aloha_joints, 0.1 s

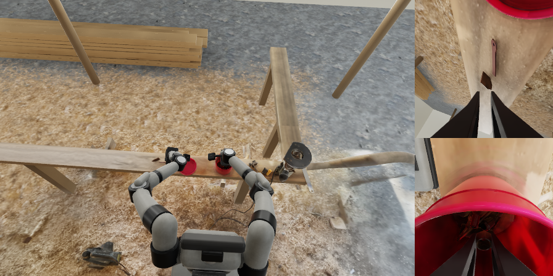R joints -48 9 -59 -55 -24 33 -67, 541 -77 58, -1 -1 -100, 100 3 -1, 16. L joints -49 31 -69 -76 -34 51 -55, 541 276 89, 28 42 -86, -95 -1 -31, 12. Camera -98 23 1357, 53 2 -85, 6 -100 2
[-0.858, 0.549, -1.209, -1.320, -0.586, 0.888, -0.962, 0.14, -0.846, 0.154, -1.023, -0.969, -0.427, 0.570, -1.177, 0.18]

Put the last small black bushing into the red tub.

[-0.858, 0.549, -1.209, -1.320, -0.586, 0.888, -0.962, 0.14, -0.824, 0.137, -1.009, -0.947, -0.439, 0.557, -1.154, 0.30]
